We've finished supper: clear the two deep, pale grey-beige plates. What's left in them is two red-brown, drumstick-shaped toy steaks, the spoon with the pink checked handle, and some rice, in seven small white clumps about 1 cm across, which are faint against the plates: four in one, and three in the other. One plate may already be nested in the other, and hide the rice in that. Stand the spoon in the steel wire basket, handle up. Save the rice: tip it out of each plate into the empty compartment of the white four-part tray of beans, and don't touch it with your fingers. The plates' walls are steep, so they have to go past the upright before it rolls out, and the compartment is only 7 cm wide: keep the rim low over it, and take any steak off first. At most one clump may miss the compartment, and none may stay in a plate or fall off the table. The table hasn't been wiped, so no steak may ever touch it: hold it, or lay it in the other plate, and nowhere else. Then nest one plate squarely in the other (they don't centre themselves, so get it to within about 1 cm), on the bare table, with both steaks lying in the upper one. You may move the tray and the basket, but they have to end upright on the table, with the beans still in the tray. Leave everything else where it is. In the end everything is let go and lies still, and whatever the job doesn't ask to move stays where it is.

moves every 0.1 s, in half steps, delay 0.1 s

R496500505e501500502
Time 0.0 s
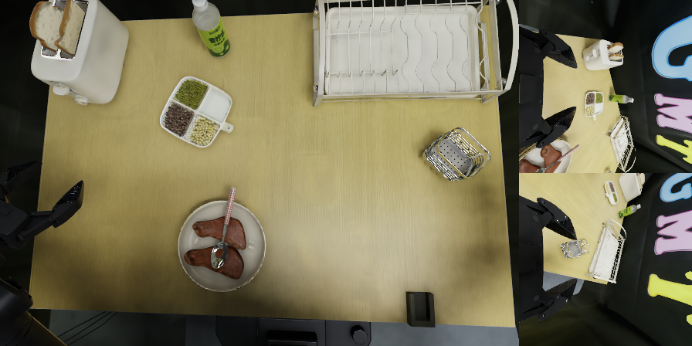C581 R612655267473558577594497535093e573650167 L389655273532558575591503459093e413647162

R481500516502494499500e499500507
R461498533504486498500e499500516
R440496549505478497500e500500527
R419494561504472495500e499500534
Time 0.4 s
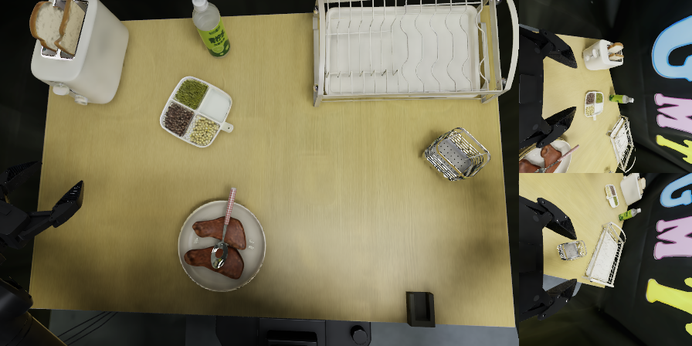C581 R605655273467557575590495543093e573651170 L389655273532558575591503459093e413647162

R399492571506468495500e500500540
R380488577510462493500e498498544
R362486577511456490500e496498549
R344482573512452489500e497496555
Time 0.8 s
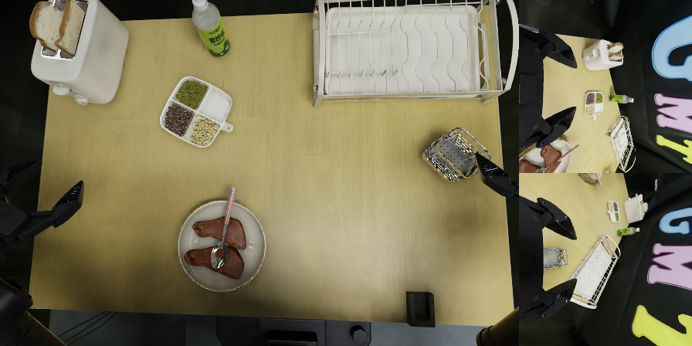C581 R581653287451556567575487565093e572650178 L389655273532558575591503459093e413647162

R331480566513448486500e495494556
R318480552514446484500e494490559
R309482539516444483500e492488560
R304486521517440480500e492486560
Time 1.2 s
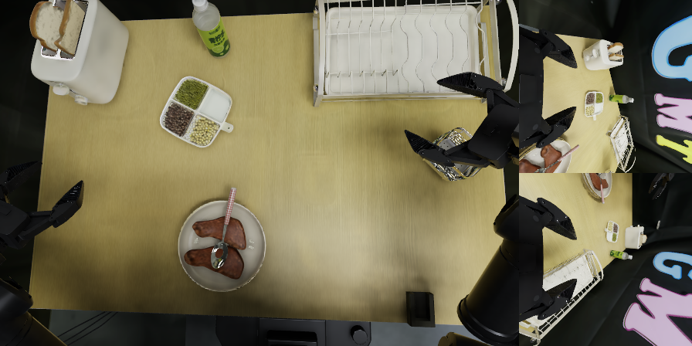C581 R545649298435556551544472586093e571649189 L389655273532558575591503459093e413647162

R304492503517440480500e492484560
R308498484518440477500e492482558
R316508466517440476500e491480556
R331520451519440475500e491478554
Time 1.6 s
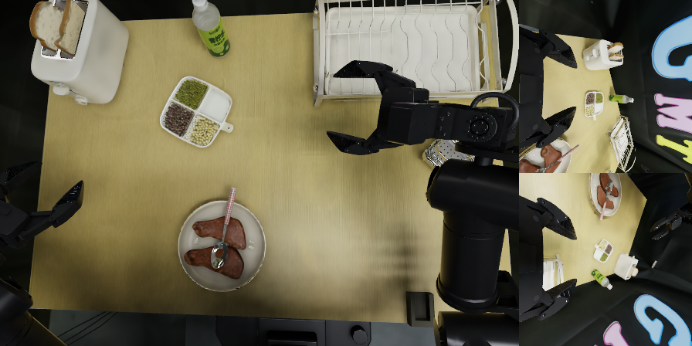C581 R505649295426562528499458591093e569645200 L389655273532558575591503459093e413647162

R347532437519442475500e493478548
R366544427518444473500e494478546
R387554419515444472500e493476544
R410564416513448473500e494476541
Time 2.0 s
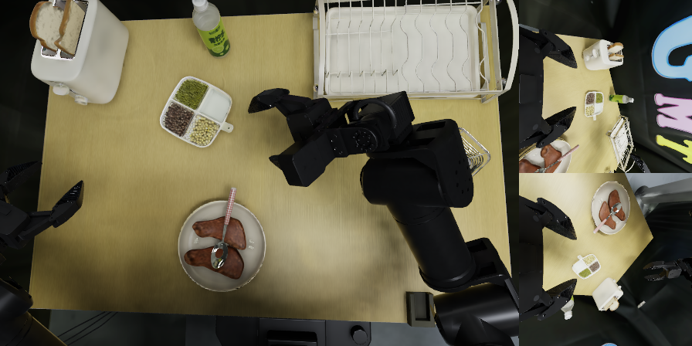C581 R477657280432573507455451575093e568641210 L389655273532558575591503459093e413647162

R431568418513452473500e498478535
R451572422511454474500e498478532
R470572428511458477500e499480530
R485570436509464478500e501482524
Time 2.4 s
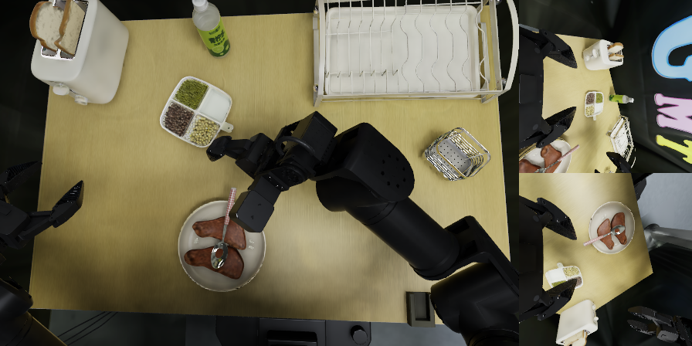C581 R466671264445583493426456551093e567637216 L389655273532558575591503459093e413647162

R496564444507470478500e499484521
R504556455507474483500e500486518
R508546467504478487500e503488514
R509534478503486489500e501490511
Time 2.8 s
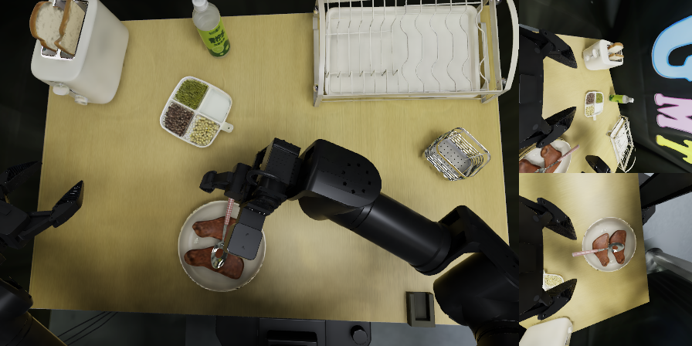C581 R466683254458590487413464533093e567634220 L389655273532558575591503459093e413647162

R505518488501492493500e501494506
R504508495e501498502
hold
hold
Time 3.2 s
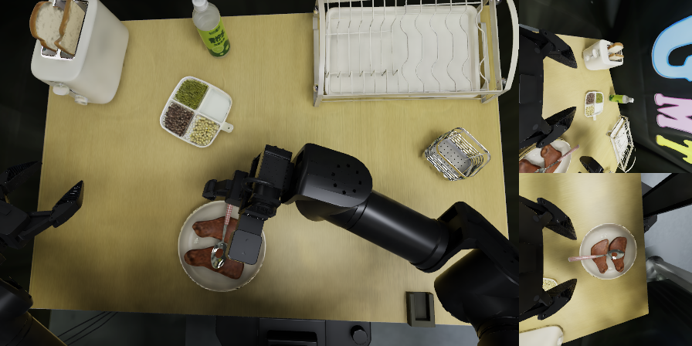C581 R467685252461591486411466530093e566633221 L389655273532558575591503459093e413647162

hold
hold
R496512497500494500480
R492526493500490500480
R490534494500488500464
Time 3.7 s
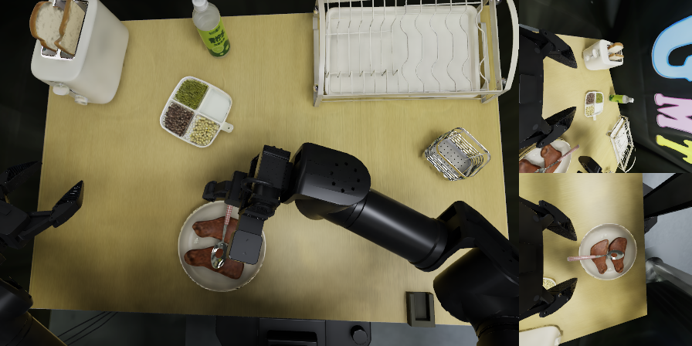C581 R466687251462591485410466526079e565633222 L389655273532558575591503459093e413647162

R490534494500486500473e491484518
R493534495500488500467e492482520
R493534495502490499478
R490532494501494497486
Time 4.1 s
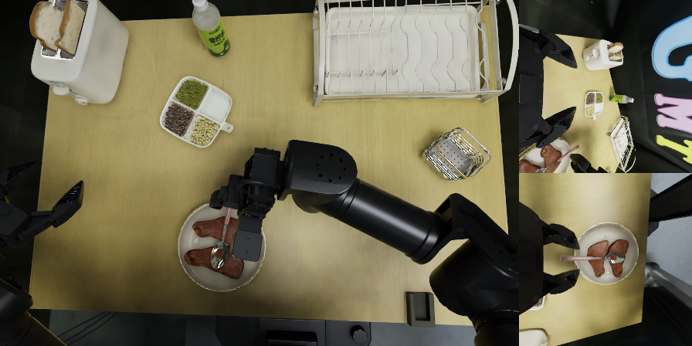C581 R464694250462591482408466518041e563631224 L389655273532558575591503459093e413647162

R490528494499498498495
R489526497
R491528496
R495518494e501494506
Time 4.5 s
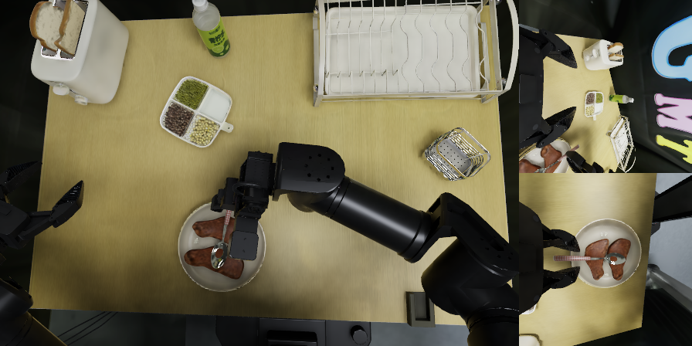C581 R461699249463591481408466517037e560631224 L389655273532558575591503459093e413647162

R498508496e505492506
R505502504502500499463
R504500503502500499463
R503500501502500499473
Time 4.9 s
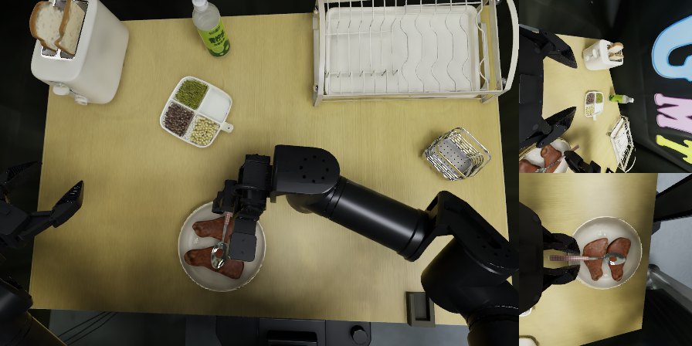C581 R461700248463591481407466517013e560630225 L389655273532558575591503459093e413647162

R500500500500500500488
R501500502500500500488
R501500502500502500488
R501486502
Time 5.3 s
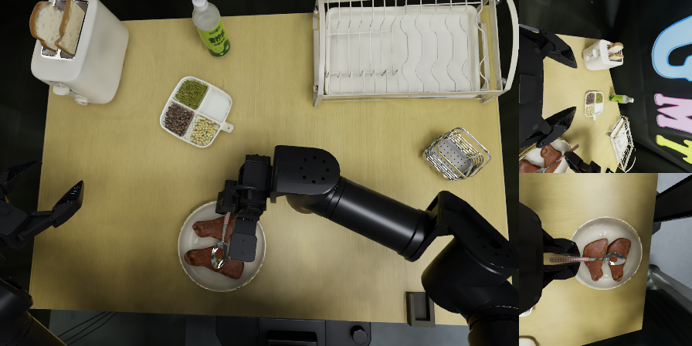C581 R461700249463591481407466517013e561630225 L389655273532558575591503459093e413647162

R500470500
R497462499
R496460502
R498460501e512482514
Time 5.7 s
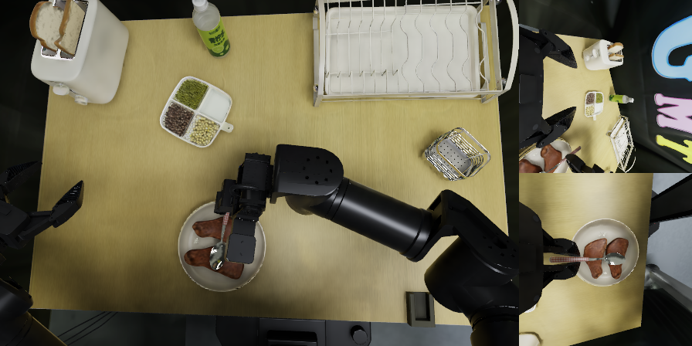C581 R462694248464591481407467518013e562629226 L389655273532558575591503459093e413647162

R498460501e513480516
R501476502
R499492498
hold
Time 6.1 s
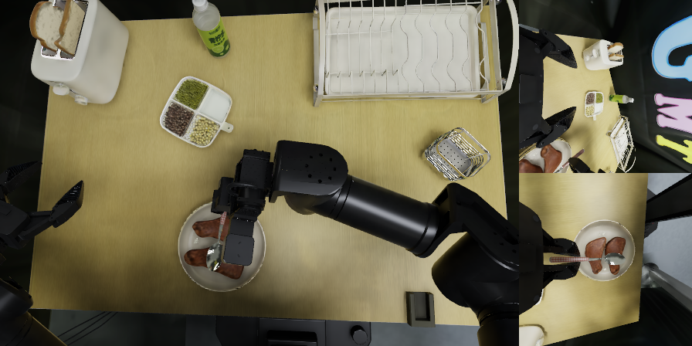C581 R461689249463591482408466518013e564627228 L389655273532558575591503459093e413647162

hold
R526460507507504496490
R550420515513508491490
R574412527521512489490
R592426531523514488490
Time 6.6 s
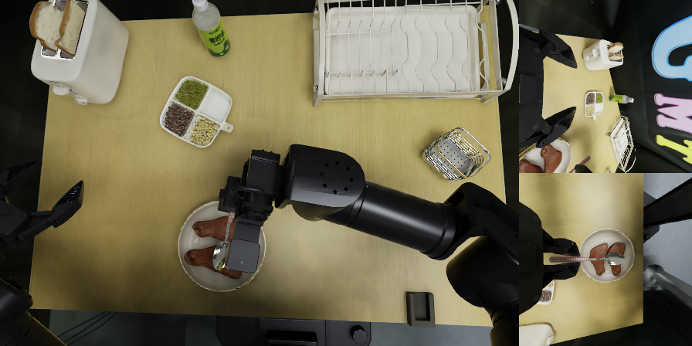C581 R471678252469595491407471521013e572624228 L389655273532558575591503459093e413647162

R608442532523514488490e589460498
R609448534525514487490e590450497
R615456536524512485490
R615460531522512486490
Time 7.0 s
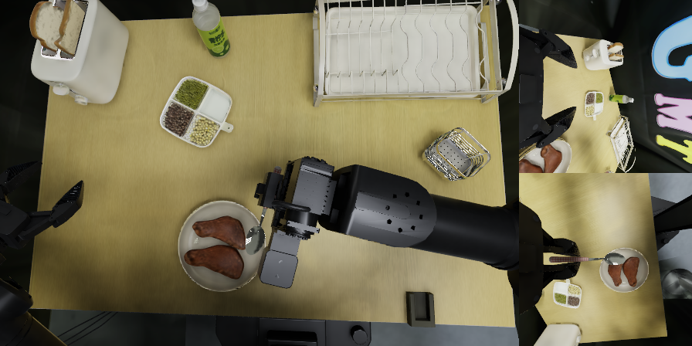C581 R494668258478597510406476526013e589617225 L389655273532558575591503459093e413647162

R617462537524516485490
R617464537524514485490e579444471
R617468535522514486490e577438465
R622470537521514485490
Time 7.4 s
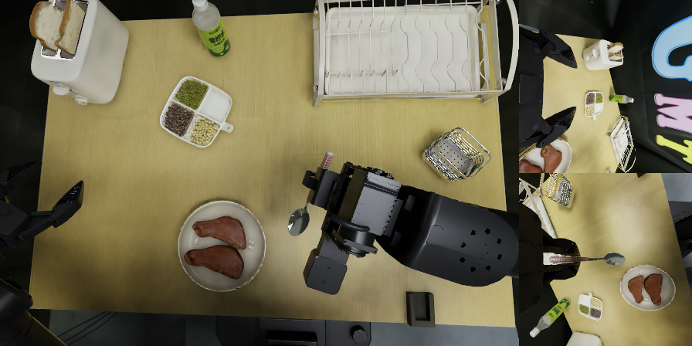C581 R519661266490596527407481533013e605608218 L389655273532558575591503459093e413647162

R618474534520514486490
R619474536522514486490
R620476538522514486490
R621480535520514486490
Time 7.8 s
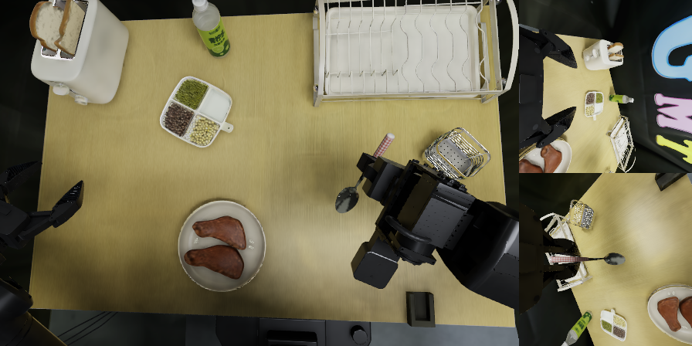C581 R544656274504591542409485540013e618598207 L389655273532558575591503459093e413647162

R623482534520514486490
R622482532522514486490
R624486531521516485490
R624490531520516486490
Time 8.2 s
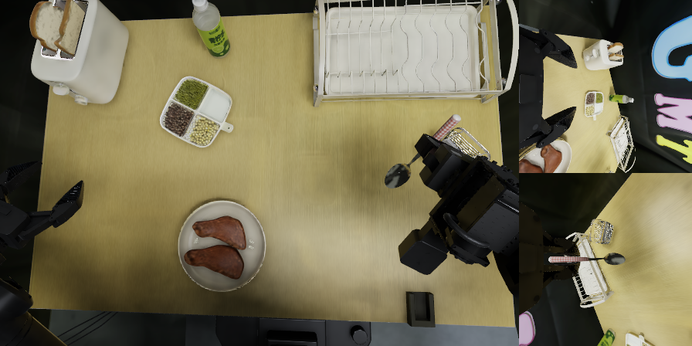C581 R569652281518582555412488547013e626590194 L389655273532558575591503459093e413647162

R624494531520514486490
R628496531520516486490
R625508530516514487490
R625518529512512489490
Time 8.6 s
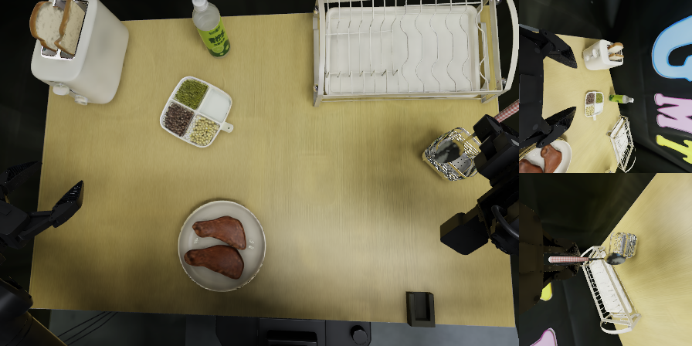C581 R594651289530571564416488553013e629584185 L389655273532558575591503459093e413647162

R576516513506508495490
R527508500
hold
hold
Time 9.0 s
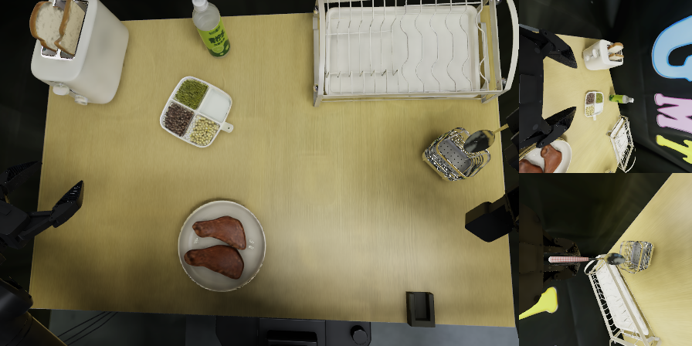C581 R603652291534568565418489555013e630584182 L389655273532558575591503459093e413647162

hold
R496522500
R491544500
R486568498
R487574497
R487580497
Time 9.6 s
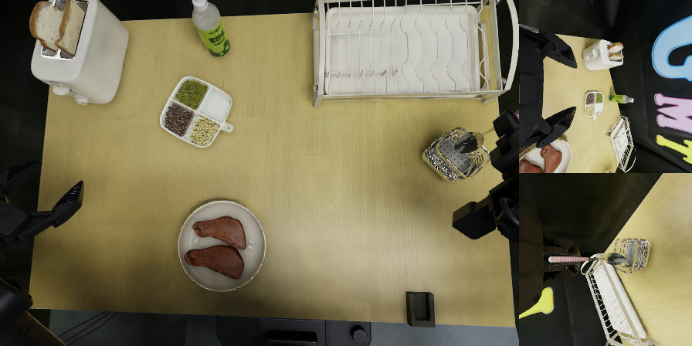C581 R601663291534567565417488555013e628588185 L389655273532558575591503459093e413647162

R487582497
R490570498
R492558497
R495540498
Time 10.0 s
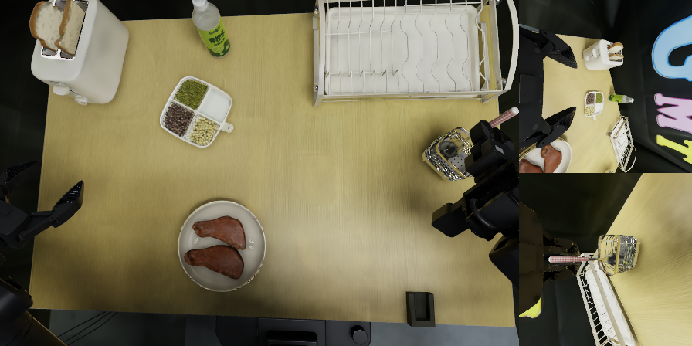C581 R599676291534568565418488555013e627595188 L389655273532558575591503459093e413647162

R495534498
R498518501
R500508500
R500500500500500500529
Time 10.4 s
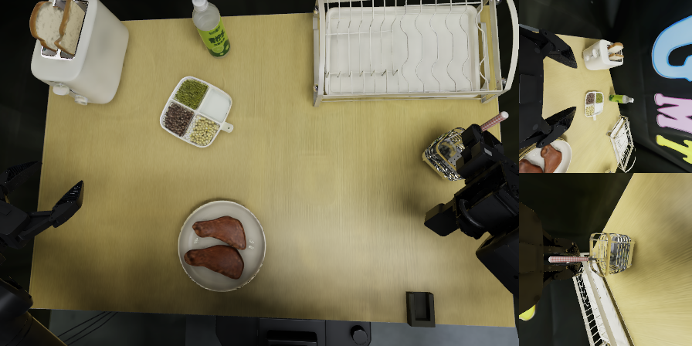C581 R599680291534568565417489555013e626597190 L389655273532558575591503459093e413647162

R500500500500500500529
R500500500500500500525
R500500500500500500510
hold
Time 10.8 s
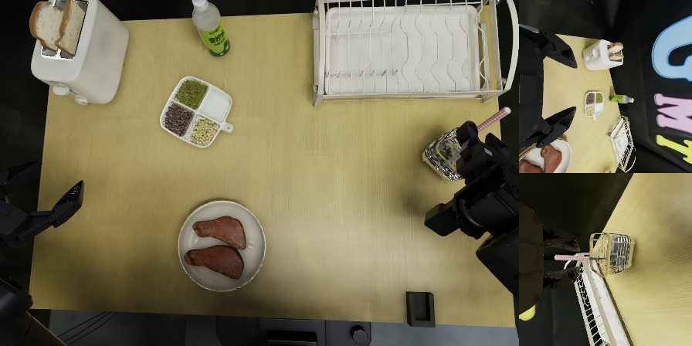C581 R599680291534568565417489555040e626597190 L389655273532558575591503459093e412647162

hold
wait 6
R493476490 L513506482499522512496
R488450481 L528514463500544522500
R483430475502494504500 L535526442498550526485
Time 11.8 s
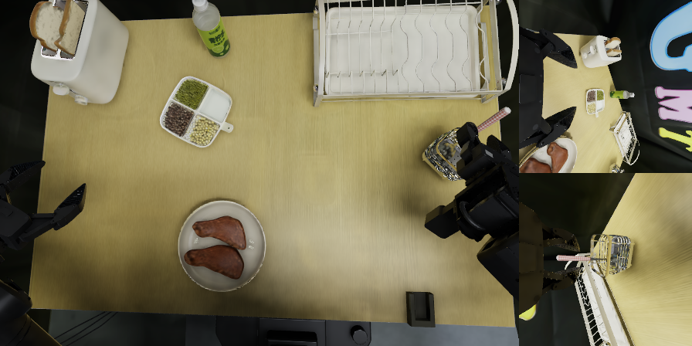C581 R598676289534568564418489556041e627594187 L393656270539560570583511445091e410645157

R478426471501488506500 L541532430498548526487e471462425
R472436463502478513500 L548534422498548526477e473456417
R463446458503468519500 L550538414497550529483
R467456449501466520500 L559538409497552529476
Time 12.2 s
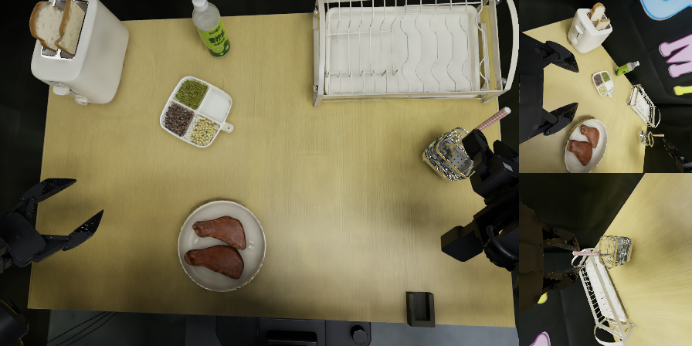C581 R591664281517570569411480541041e630581177 L403662255549569553554524419069e406638144

R465454448501466520500 L563540407498552528483
R464456447501468520500 L568542405498554528477e480440429
R463456449503468519500 L571544401496554527484e475432434
R461460450503468519500 L572544398496554527480
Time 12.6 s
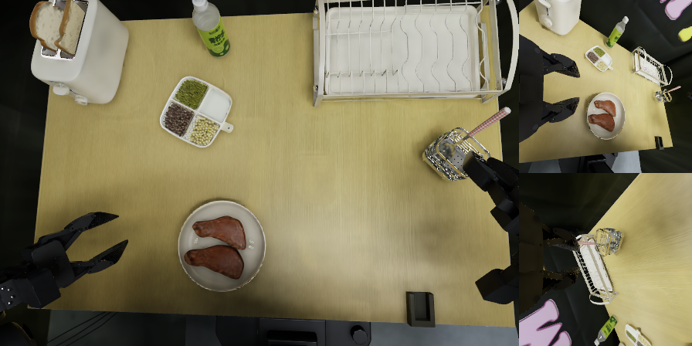C581 R582656271487570571408466517041e629565162 L416670236550580533513531406044e405629131

R459460451501468520500 L571544401498554526486
R454466454501466520500 L572546403498554526489
R451470462501466520500 L574546406498554526494e490450467
R477486481501482511500 L576552412498550523500e491460473
